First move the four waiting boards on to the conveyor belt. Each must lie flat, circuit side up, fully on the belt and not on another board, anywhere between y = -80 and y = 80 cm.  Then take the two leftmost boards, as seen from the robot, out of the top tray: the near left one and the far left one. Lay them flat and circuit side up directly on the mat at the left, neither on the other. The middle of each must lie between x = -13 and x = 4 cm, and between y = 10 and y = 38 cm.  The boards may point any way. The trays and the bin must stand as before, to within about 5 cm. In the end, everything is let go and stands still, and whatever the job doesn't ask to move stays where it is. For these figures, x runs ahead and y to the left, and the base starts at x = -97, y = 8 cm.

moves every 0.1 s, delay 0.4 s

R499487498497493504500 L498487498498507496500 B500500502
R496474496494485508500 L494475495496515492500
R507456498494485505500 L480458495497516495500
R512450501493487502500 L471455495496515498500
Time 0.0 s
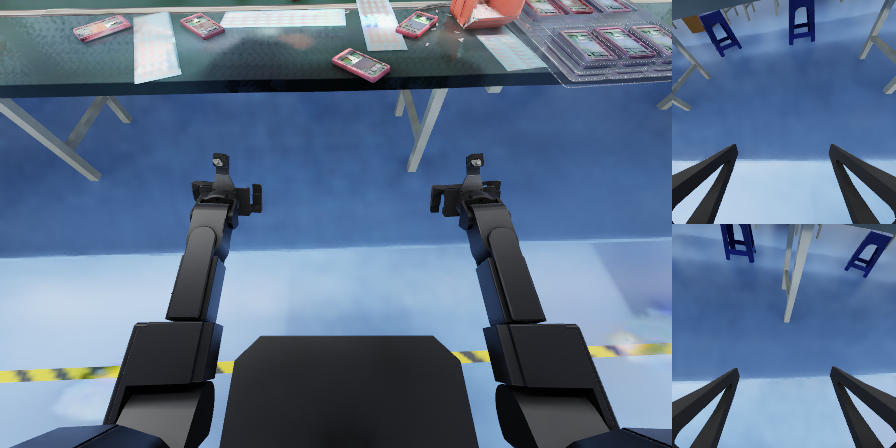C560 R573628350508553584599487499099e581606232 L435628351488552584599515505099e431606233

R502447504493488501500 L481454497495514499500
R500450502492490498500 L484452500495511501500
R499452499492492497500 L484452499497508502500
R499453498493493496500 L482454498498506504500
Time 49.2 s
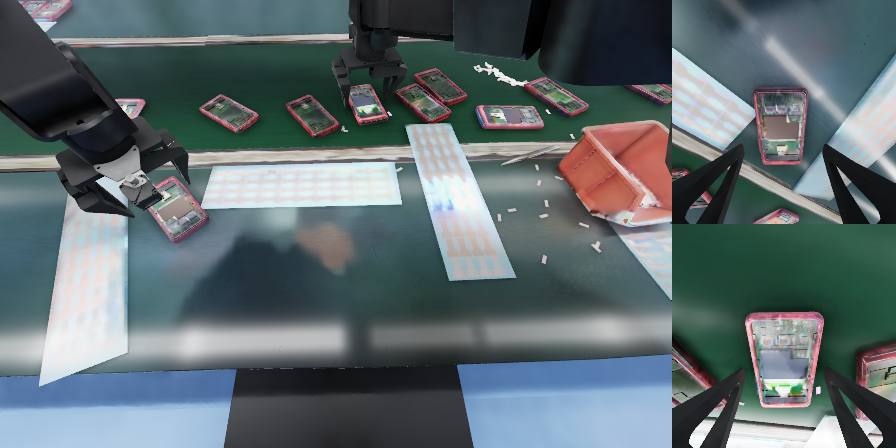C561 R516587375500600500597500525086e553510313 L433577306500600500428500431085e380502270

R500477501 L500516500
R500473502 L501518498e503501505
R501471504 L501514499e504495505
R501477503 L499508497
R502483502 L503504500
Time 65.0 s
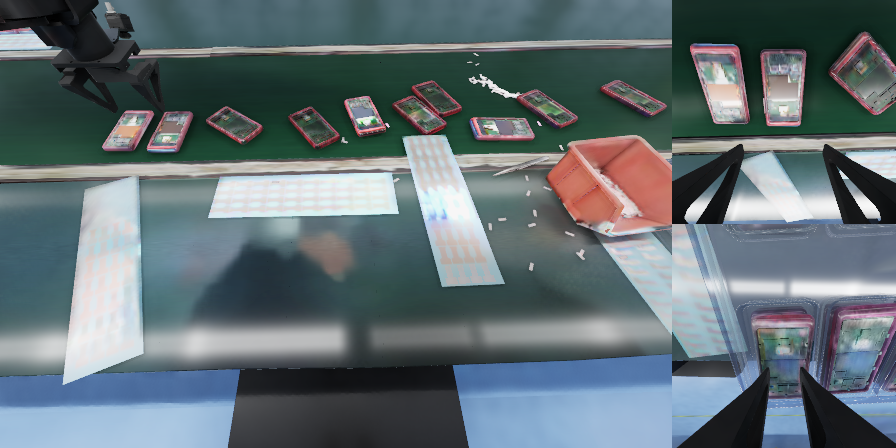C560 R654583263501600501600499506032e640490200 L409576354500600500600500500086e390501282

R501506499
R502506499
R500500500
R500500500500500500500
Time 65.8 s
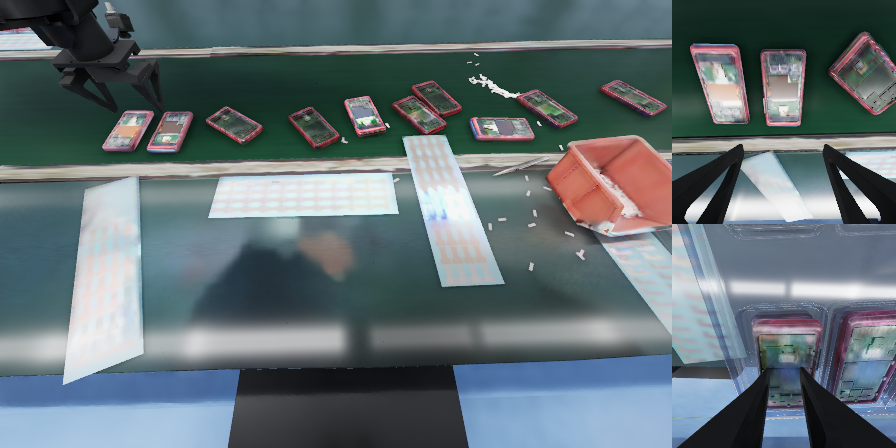C560 R654586264501600501600499507032e641491202 L409576354500600500600500500086e390501282

R500501500500500500512
R500501500500500500508
R499501500500500500508
R500501500500500500506
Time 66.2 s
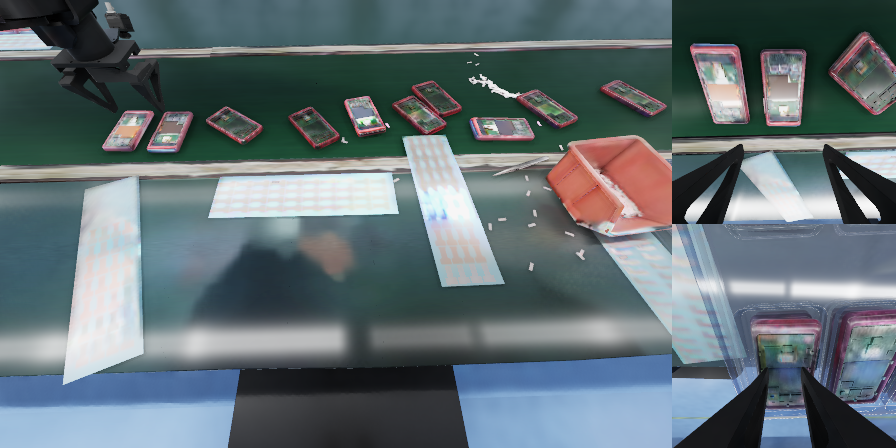C560 R654586264501600502600499507037e641491202 L409576354500600500600500500086e390501282

R500501499500500500508
R500501499500500500506
R500501499500500500505
R500501499500500500505
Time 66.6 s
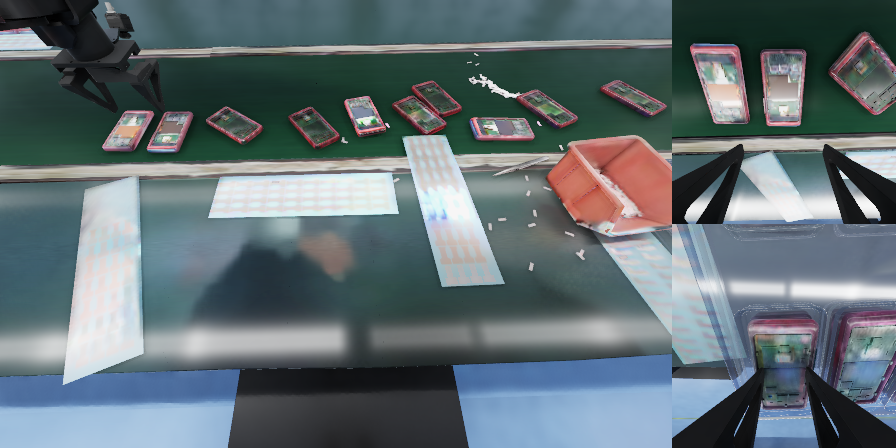C560 R654586264501600502600499507045e641491202 L409576354500600500600500500086e390501282

R500501499499500500505
R500497499499500500505
R500493499500500500505
R500485500500500500505
R500477500501501500505
R501470503503501500505
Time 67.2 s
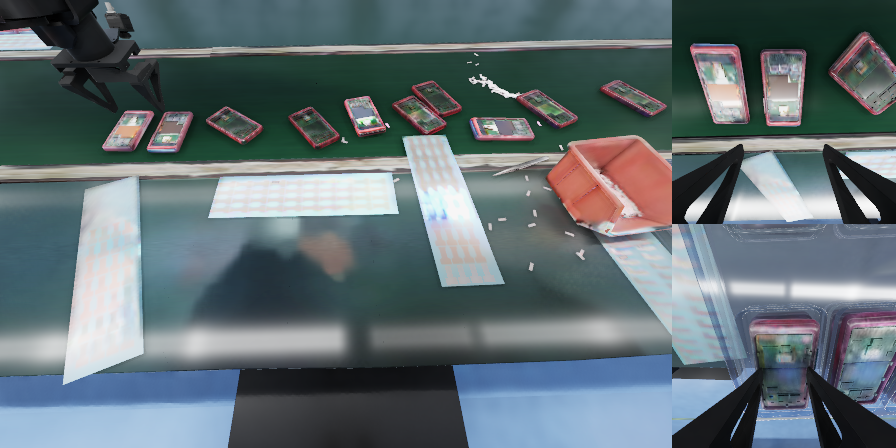C560 R654586264501600502600499507047e641491202 L409576354500600500600500500086e390501282

R503465501503501500505
R504474501503502499505
R503485502503502499505
R501492501502501500505
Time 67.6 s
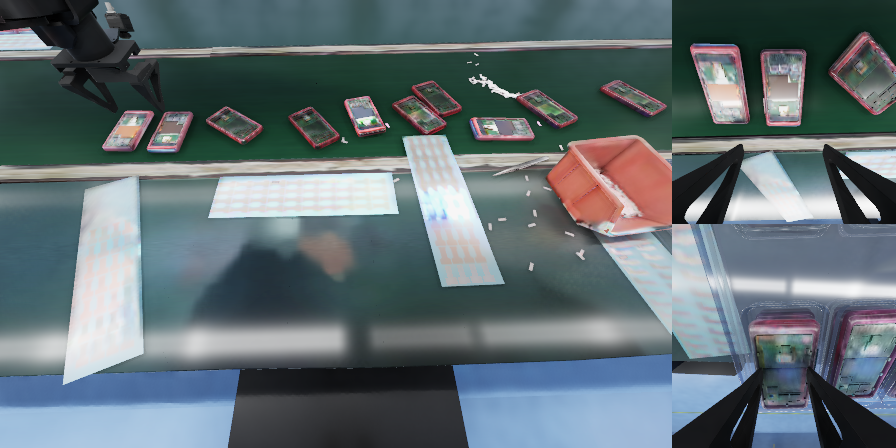C560 R653584264501600499600499508047e641491201 L409576354500600500600500500086e390501282

R501492501502501500505
R502492501502501500505
R502492501502501500505
R502492501502501500505
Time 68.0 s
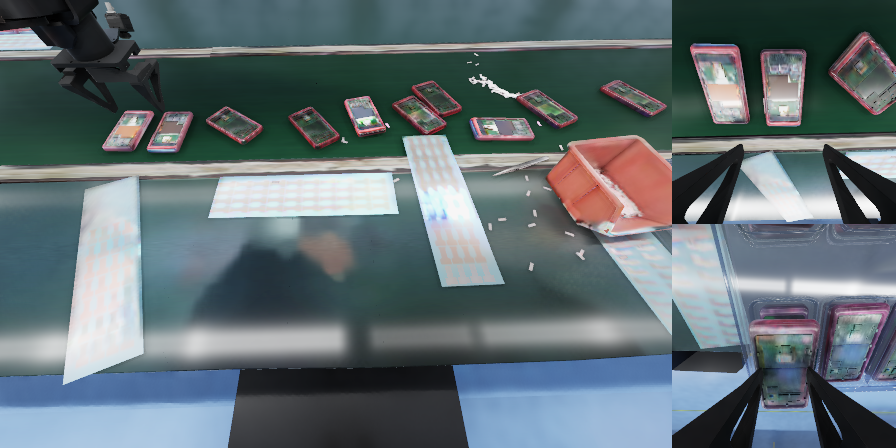C560 R653578263501600499600500508047e639489198 L409576354500600500600500500086e390501282

R502494501502501499505
R501496501501500500505
R499498501500500500505
R500499501500500500505
R500500501501500500505
R500500501500500500505
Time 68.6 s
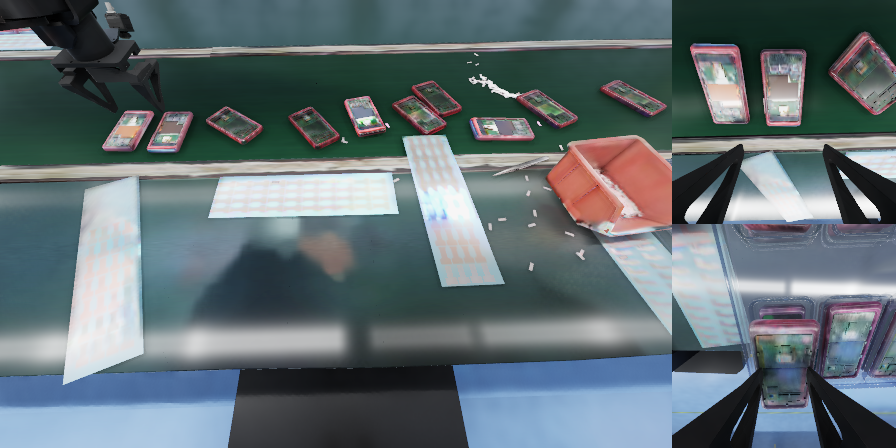C560 R654576263501600501600499507047e639489197 L409576354500600500600500500086e390501282

R500500499500500500505
R500500499500500500505
R500500499500500500505
R500500499500500500505
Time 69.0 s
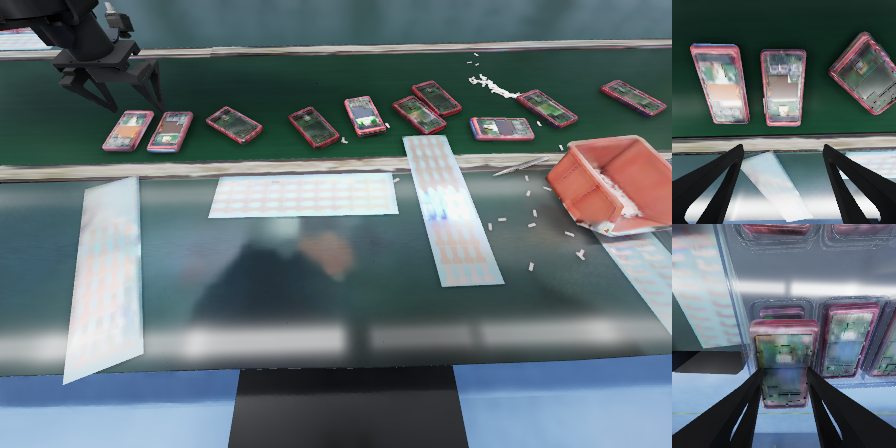C560 R654576264501600501600499507047e639489197 L409576354500600500600500500086e390501282

R496491503500500500505
R491481506500500500505
R481480516501500500505
R475485522501499500505
R467493525501497501505
R464497529501497502505
R461499528501496502505e508506523
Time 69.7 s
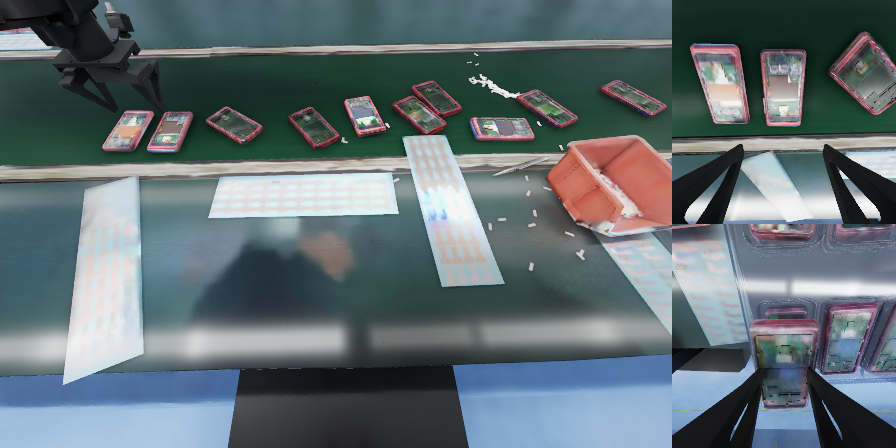C560 R652572265501600500600499506047e639489197 L409576354500600500600500500086e390501282

R463498528501496502505e508506524
R464501523498497501505
R464504524499497502505
R463504525500496502505
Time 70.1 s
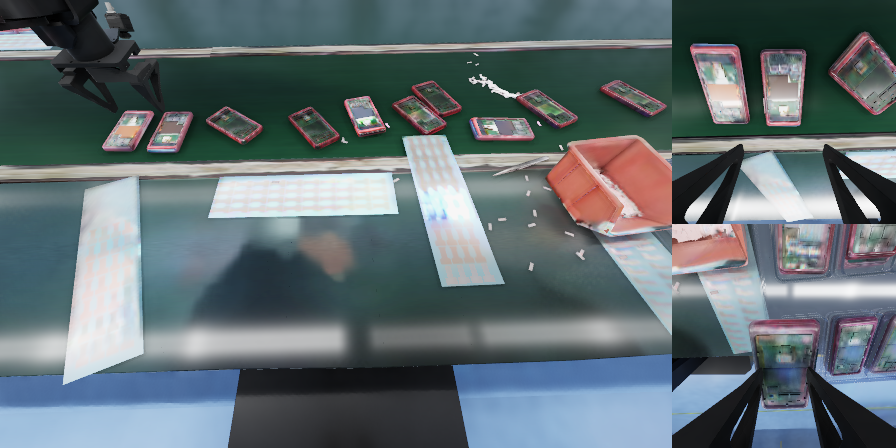C560 R643568273502600501600498504047e640491199 L409576354500600500600500500086e390501282

R465504523499497501505
R466504524500496500505
R464504525500496501505
R464503524500497501505
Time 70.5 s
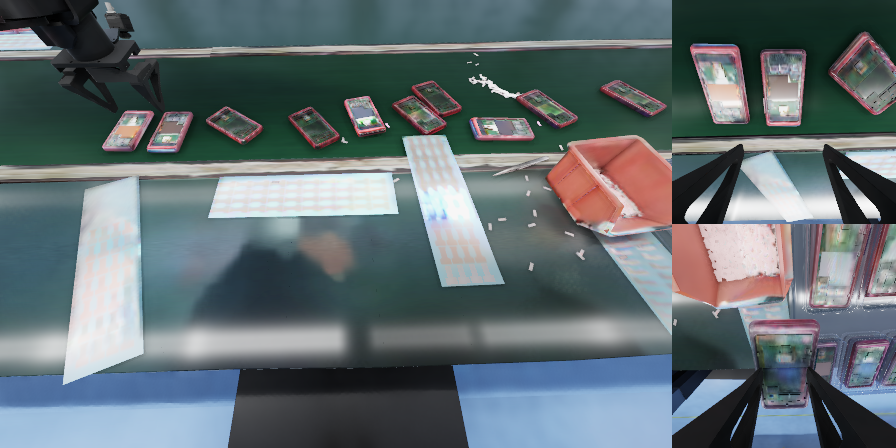C560 R631566282501600502600499504047e643495207 L409576354500600500600500500086e390501282

R464502525501497501505
R463501524501497501505
R463499524502497501505
R464501520500495500505
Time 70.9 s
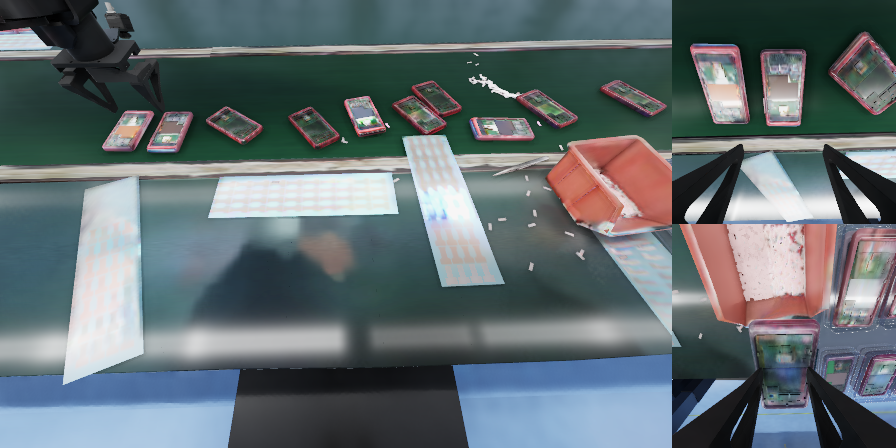C560 R620567290501600500600499504047e646504218 L409576354500600500600500500086e390501282

R462503517499493499505
R461503514499490499505
R461501513500487500505
R461501512500487500505
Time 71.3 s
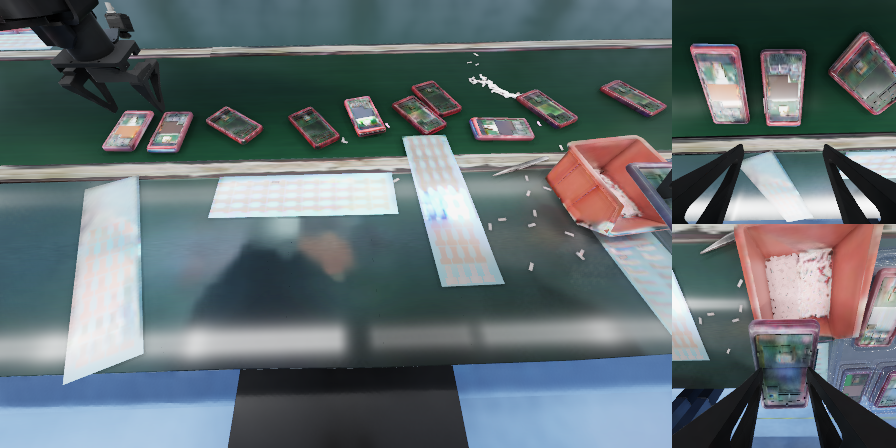C560 R607567299499600502600500505047e647511231 L409576354500600500600500500086e390501282

R461501510500487499505
R459500508500486499505
R460500505500485499505
R460500503500485500505e483488536
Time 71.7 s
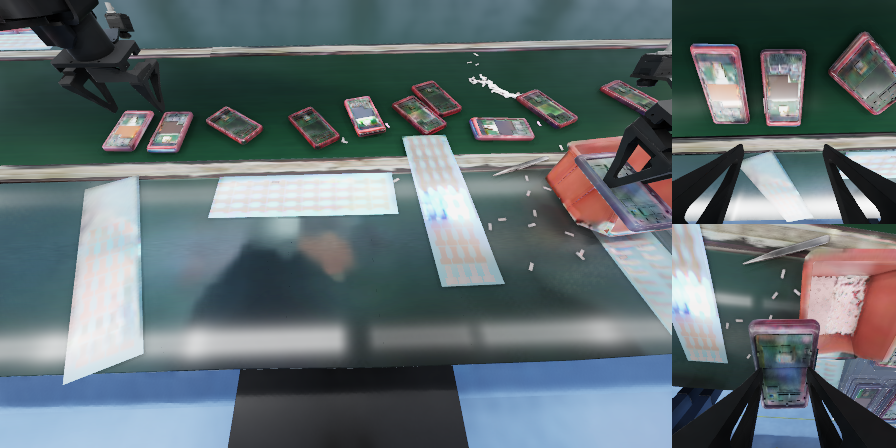C560 R594568304499600501599501516047e644511246 L409576354500600500600500500086e390501282

R460501500500486500505e481485535
R461499496500485499505
R459501494499485499505
R459501491499485499505
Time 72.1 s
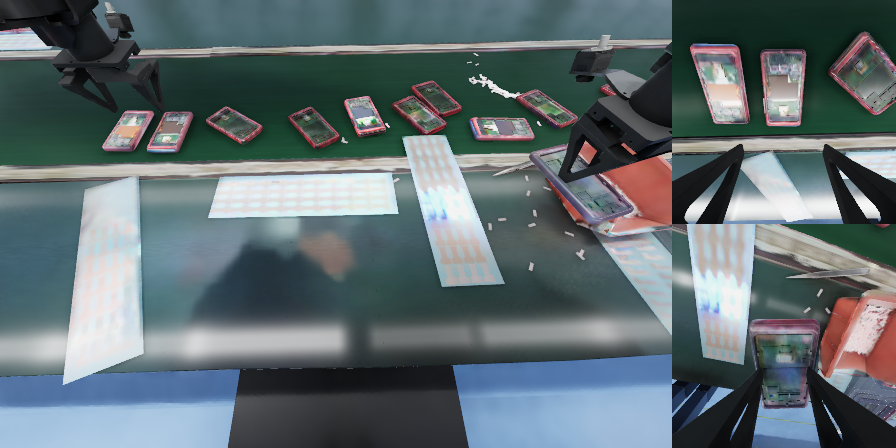C560 R580568307499600501595501532047e640511259 L409576354500600500600500500086e390501282

R459501490499484500505e474486534
R461501487500484500505e474482531
R465499487501484498505
R464501483499484499500
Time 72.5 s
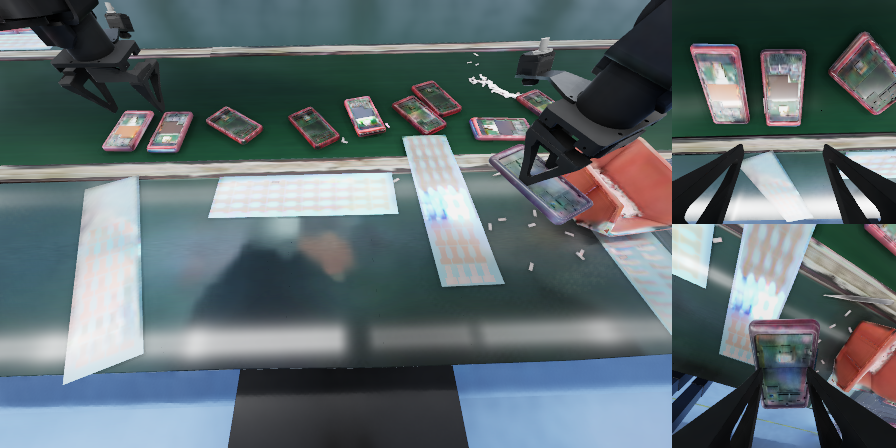C560 R566567307499600502588500548048e633507271 L409576354500600500600500500086e390501282

R464502481499484499500
R464502481499484500500e465484529
R463502479499483500500e462480528
R468500481501484498500
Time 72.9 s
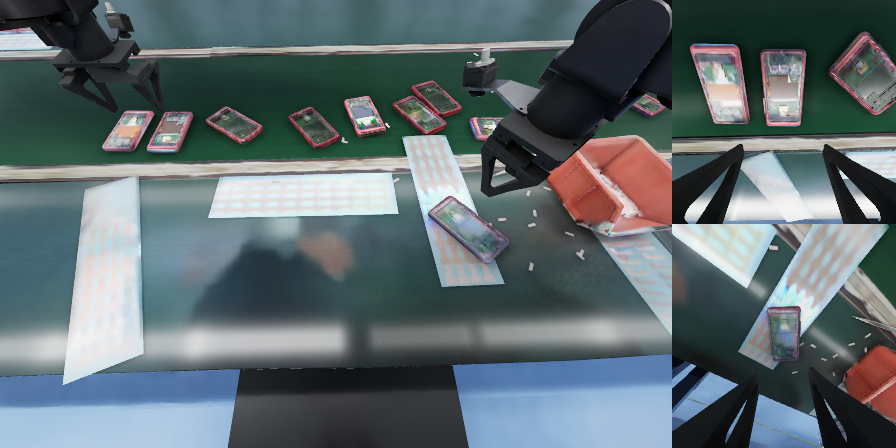C560 R552567303499600502577500564052e624503282 L409576354500600500600500500086e390501282

R467503479500484499500
R466504477499484499500
R466506477498485499500e452489525
R465507478499485500500e450488523
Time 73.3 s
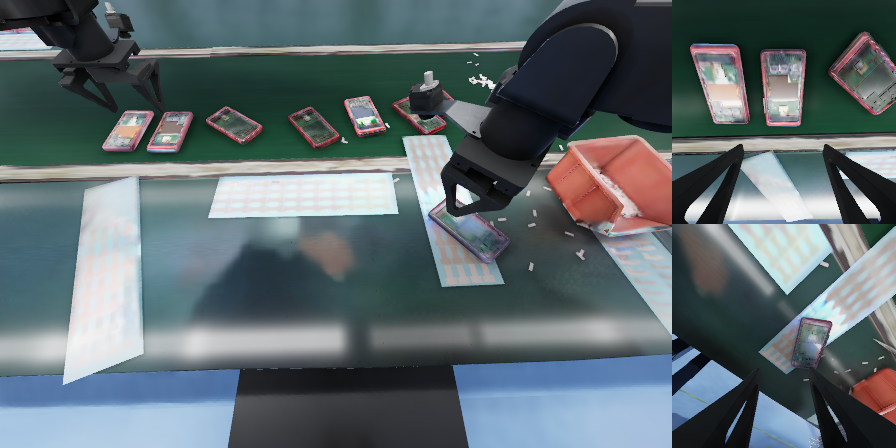C560 R538567296498600501563500578052e612498292 L409576354500600500600500500086e390501282

R469507481501484498500
R468509480500485499500
R468512479499485499500
R469516480499486499500
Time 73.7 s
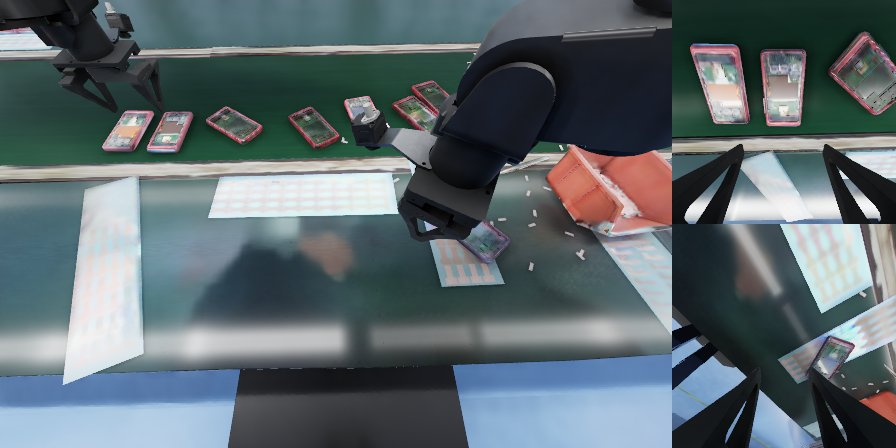C560 R525569289498600500547501588052e597496301 L409576354500600500600500500086e390501282

R470521480499487499500
R472526484499487500500
R475530485498487500500
R484533489498490499500
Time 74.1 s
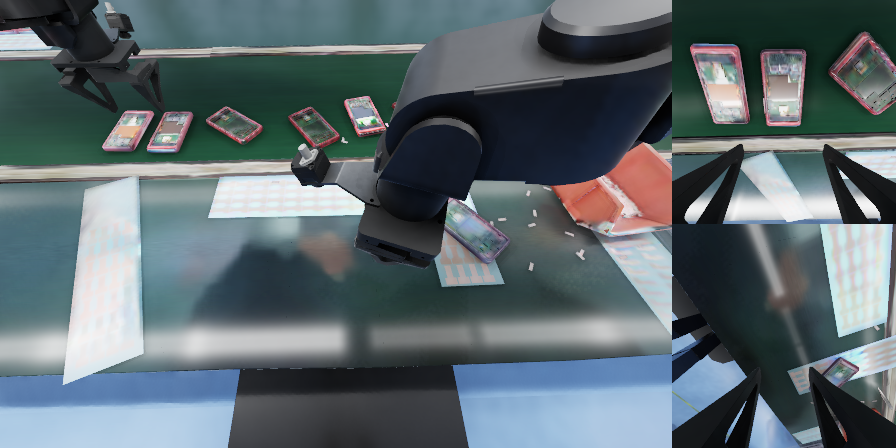C560 R514571282499600502530499595052e580494307 L409576354500600500600500500086e390501282

R489531492499492499500
R493527494499494498500
R494517495498496499500
R495515496499497500500
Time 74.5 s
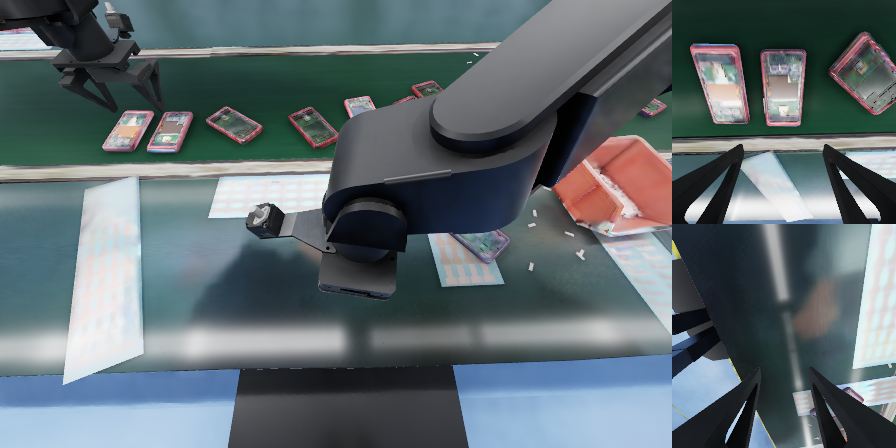C560 R504579277498600502513498599052e565499311 L409576354500600500600500500086e390501282

R496515498499498500500
R498517496498498499500
R496514496499498500500
R496513496
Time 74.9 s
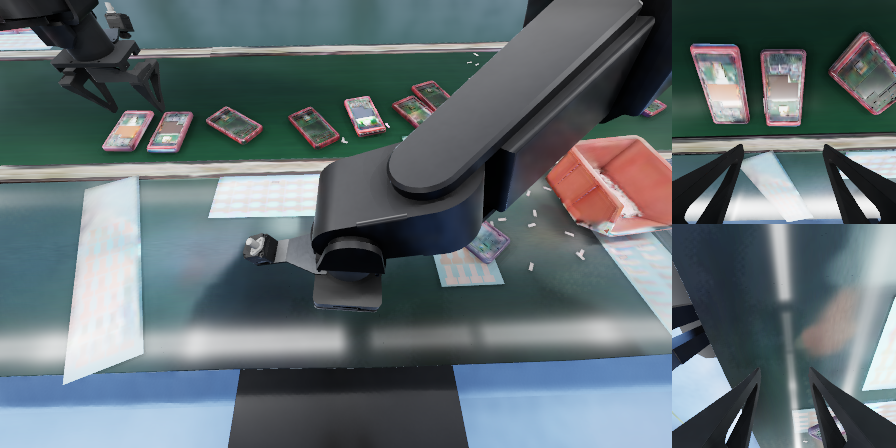C560 R503586276499600501506499600052e560504313 L409576354500600500600500500086e390501282

R496513496499497500500e497519502
R496513496499497500500e499521502
R497513495
R498508498
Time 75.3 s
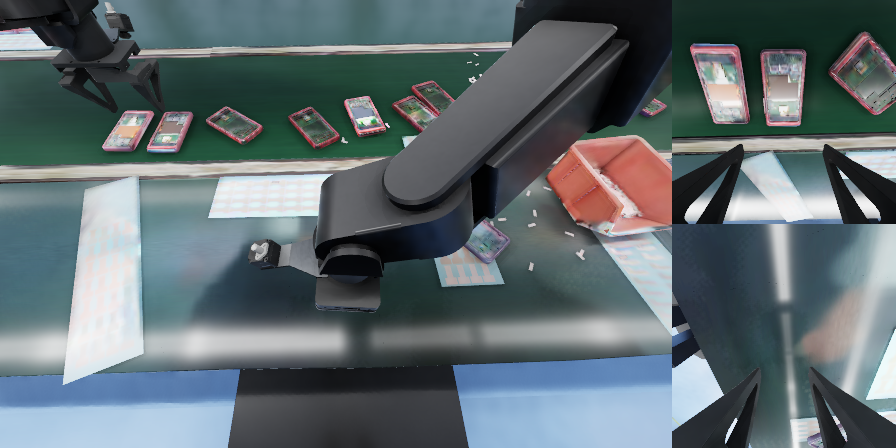C560 R503590276499600501504499600052e559506313 L409576354500600500600500500086e390501282

R499506498
R498505497
R498505498
R498505497499499500494
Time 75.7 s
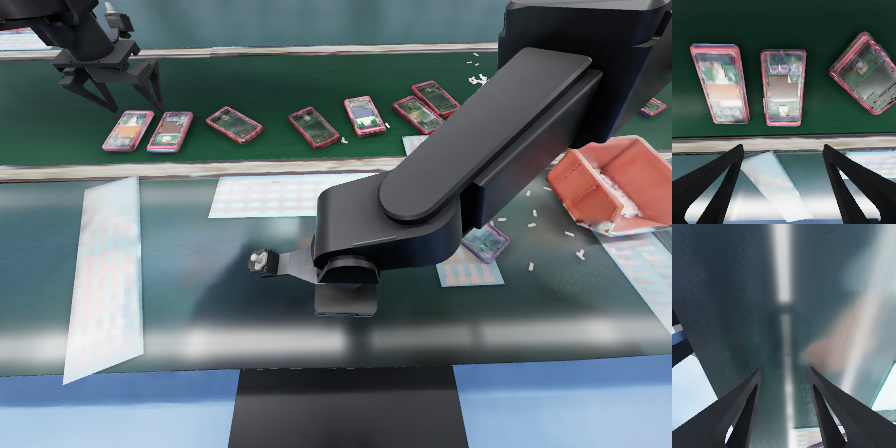C560 R502593275499600501501499600052e558510314 L409576354500600500600500500086e390501282

R499503498499499499494
hold
hold
hold
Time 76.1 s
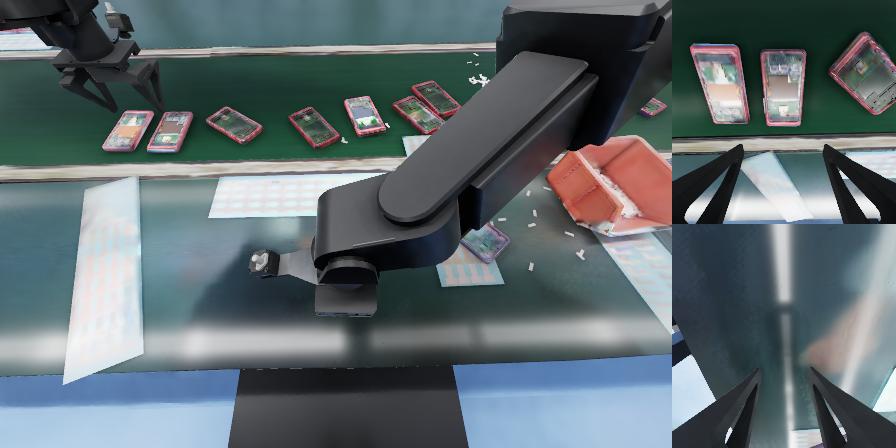C560 R502594276499600501501499600052e558511314 L409576354500600500600500500086e390501282

hold
hold
hold
hold
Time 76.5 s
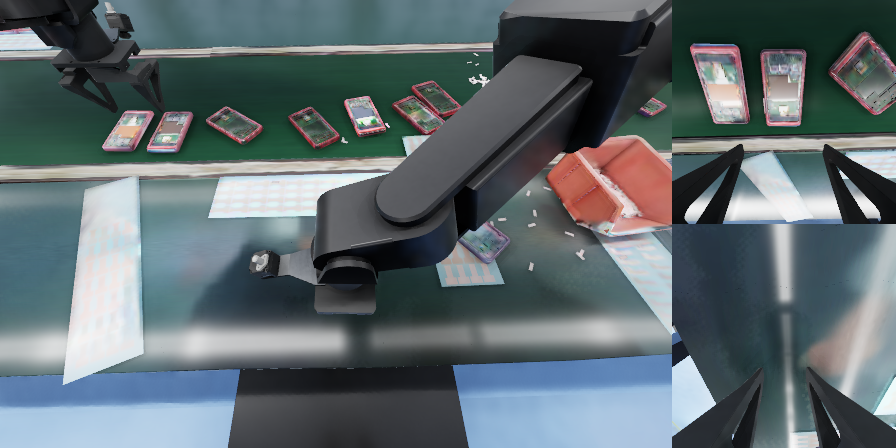C560 R502595275499600501501499600046e558512314 L409576354500600500600500500086e390501282

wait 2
R500497500
R500495500
R499488500
R500483500
R503476502500502501500e515488498
R508470505501504501500e521482497
R518474512501508502500
R528480518502511501500
R535487519501515500506
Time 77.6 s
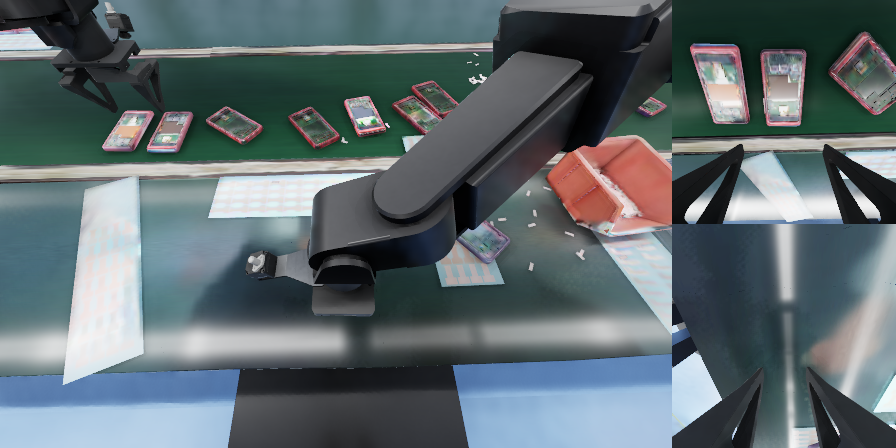C560 R502592274501600499501501600046e559511314 L409576354500600500600500500086e390501282

R534489517501515501506
R533491517501514501513
R533492517501515501510
R534493518501516500515
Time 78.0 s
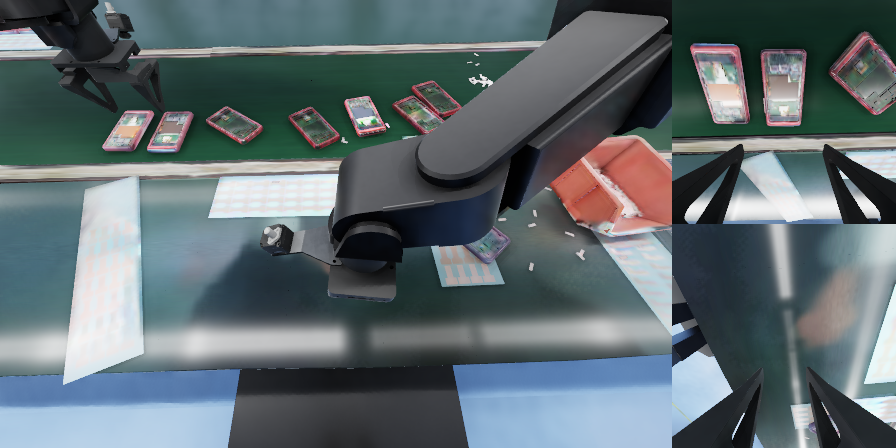C560 R508586278500600499512501599047e570507312 L409576354500600500600500500086e390501282

R535493517501516500510
R535493517502516500514
R535494517501516500510
R535494516501516500514
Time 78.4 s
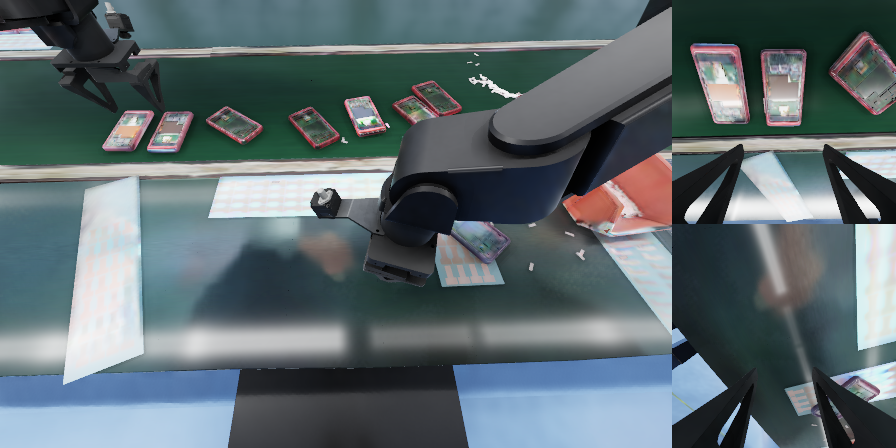C560 R520585284499600499531501595061e586506308 L409576354500600500600500500086e390501282

R535494518501516500510
R534494519501516500506
R534494521502517500500
R522494515502511500500
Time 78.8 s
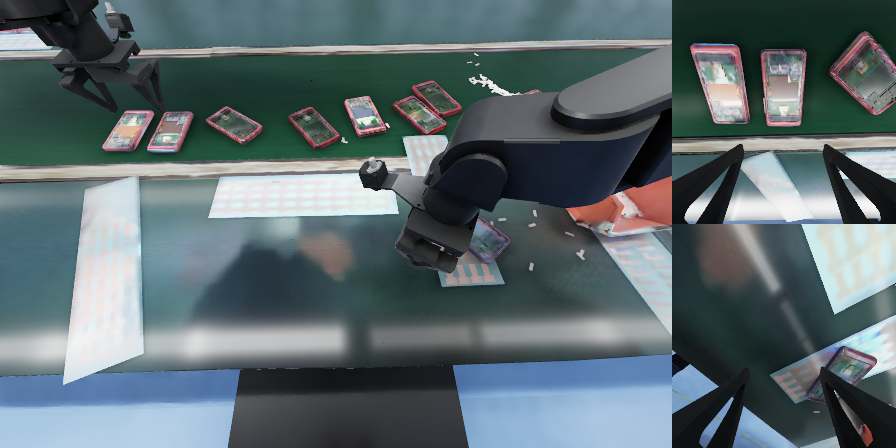C560 R532584290499600499549501587078e601505301 L409576354500600500600500500086e390501282

R520495513501509500500
R519496512501508500500
R523497514501510500500
R517496511501508500500
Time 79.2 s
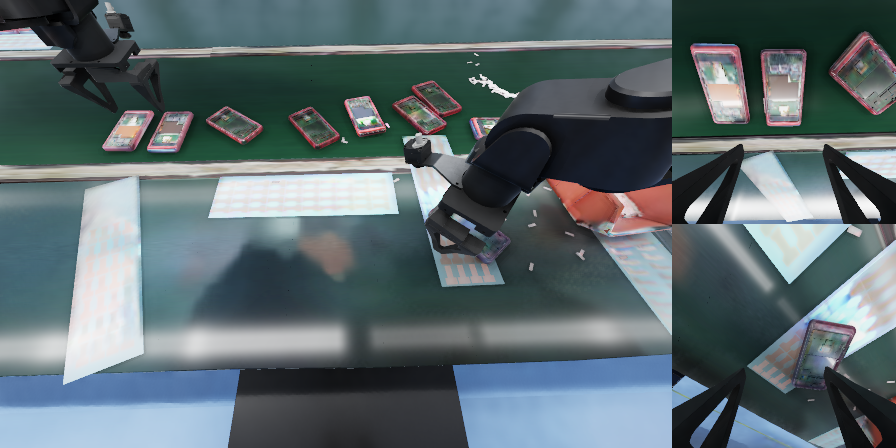C560 R544584295500600500565500576085e613505293 L409576354500600500600500500086e390501282

R513498509502506500500
R510500507502504501500
R511501506501504500500
R511502506501504500500
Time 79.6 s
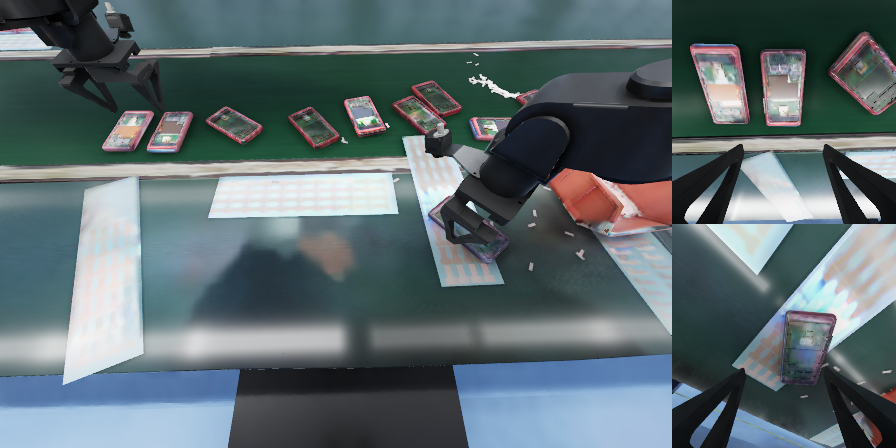C560 R550584299500600499571501571085e618505289 L409576354500600500600500500086e390501282

R509502506501504500500e509505492
R510502506502504500500
R508504504501504501500
R506501504501503501500
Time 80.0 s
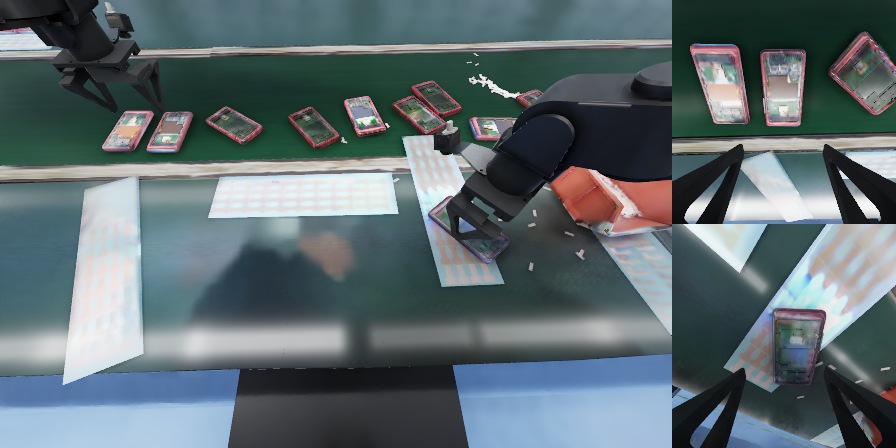C560 R552586300500600499573501568085e620505287 L409576354500600500600500500086e390501282

R505499503
R504498502
R504498502
R504498501
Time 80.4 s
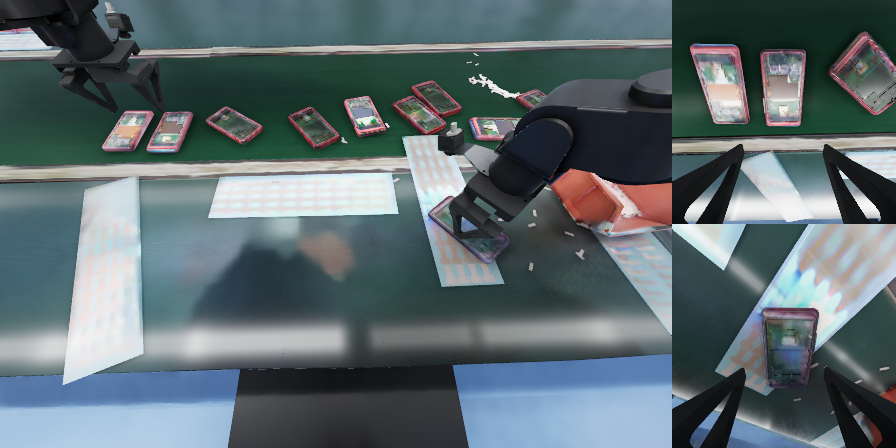C560 R554587301500600500575500567085e621506286 L409576354500600500600500500086e390501282

R504498502
R502498502
R500498501
hold
hold
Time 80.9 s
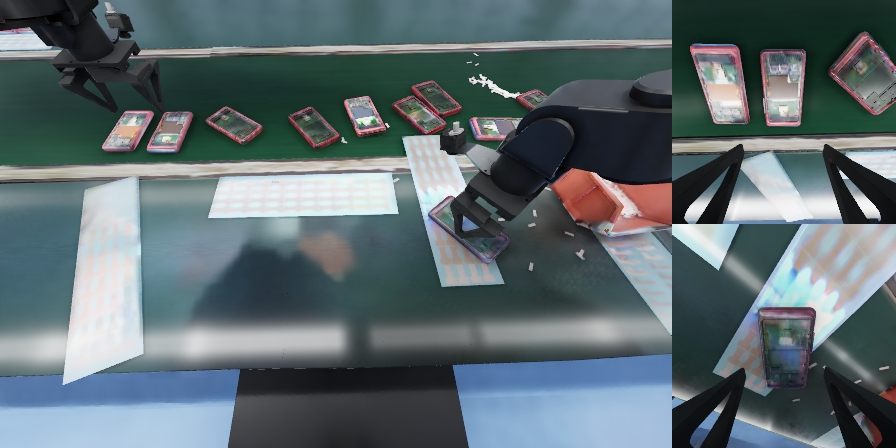C560 R555587302500600500576500566085e622507285 L409576354500600500600500500086e390501282

hold
R500506501
R499512501
R500515499
R499513499499501499500
R500511499
R499511499e498512504
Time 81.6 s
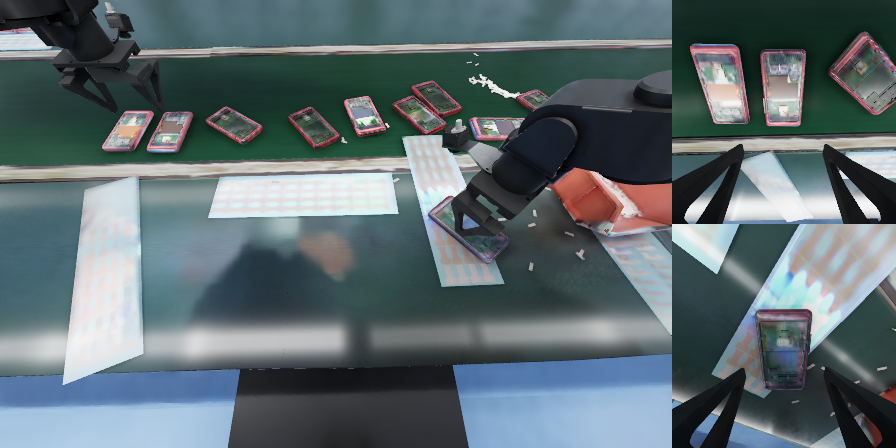C560 R555587302499600502576500565085e623507285 L409576354500600500600500500086e390501282

R497510499e498512504
R496510498
R497507501
R497505501
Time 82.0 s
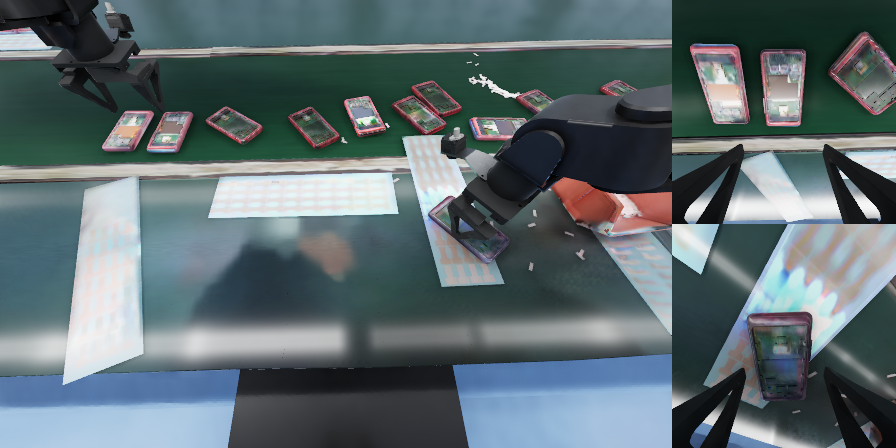C560 R556592303499600502577499563085e623510285 L409576354500600500600500500086e390501282

R496503500
R496501500
R496501500
R496501499
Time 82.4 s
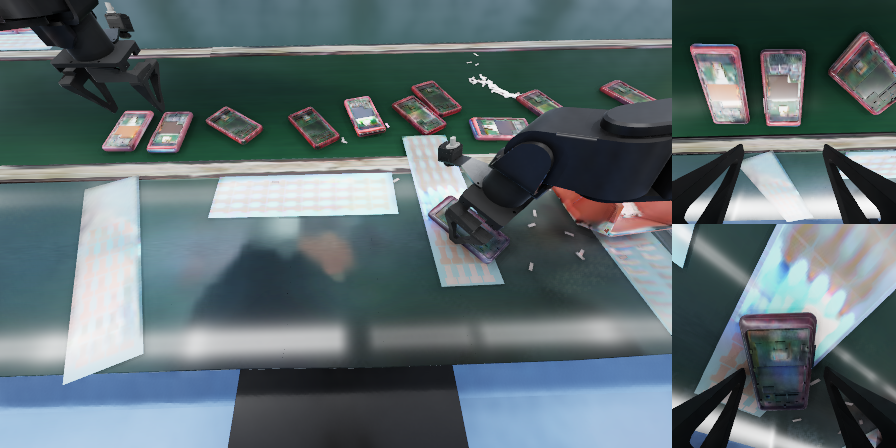C560 R556595303499600501578500563085e623513285 L409576354500600500600500500086e390501282

R496501500
R497501499
hold
hold
hold
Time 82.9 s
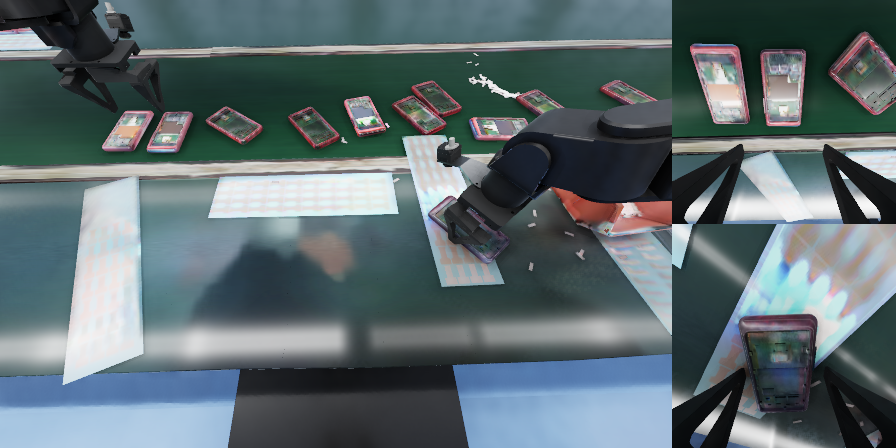C560 R556595303500600501577500563085e622513286 L409576354500600500600500500086e390501282

R499500500500500500460
R499500500500500500460
R500500500500500500460
R500499500500500500460
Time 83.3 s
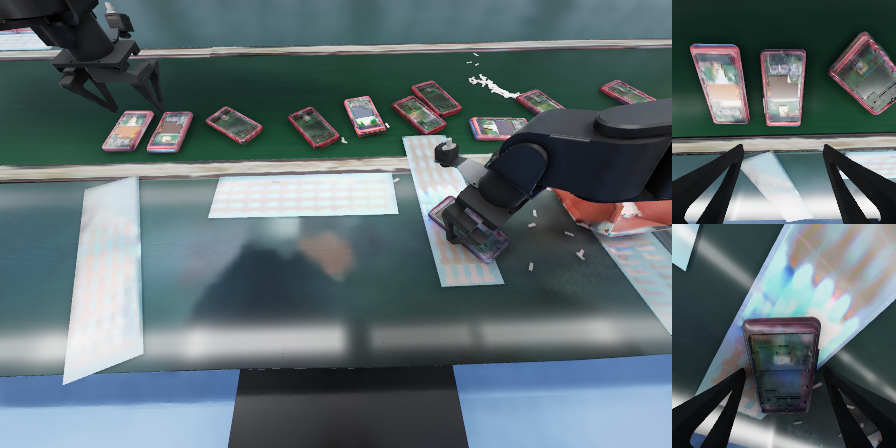C560 R555596303500600501577500564085e622514286 L409576354500600500600500500086e390501282

R500499500500500500460
R500499500500500500460
R500492500
R500484500
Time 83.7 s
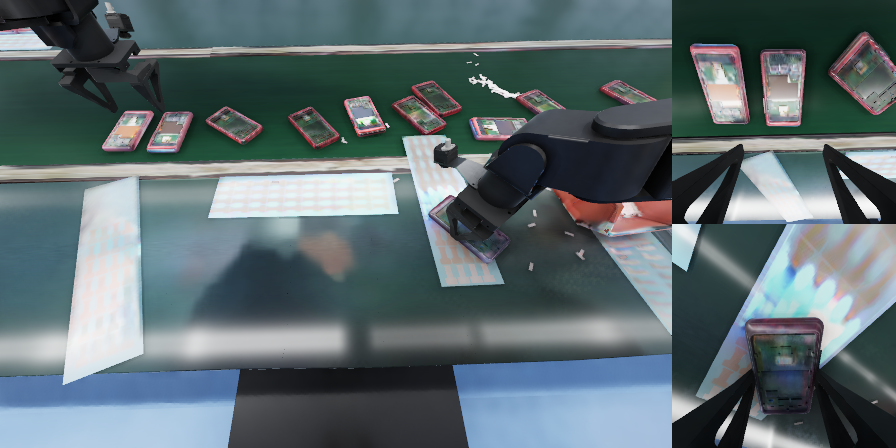C560 R555596303500600501577500564062e622514287 L409576354500600500600500500086e390501282

R498475499500498500490
R495467500501497501490
R485468496502493502490
R477475489502490502490
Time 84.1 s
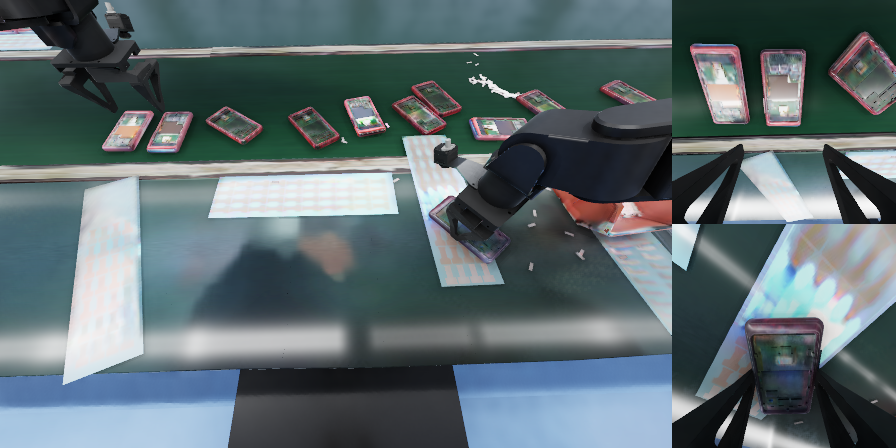C560 R555596303500600501577500564062e622514287 L409576354500600500600500500086e390501282

R469483483501487501490
R465487482500485501490
R466490483500485501490
R468492483501486500490
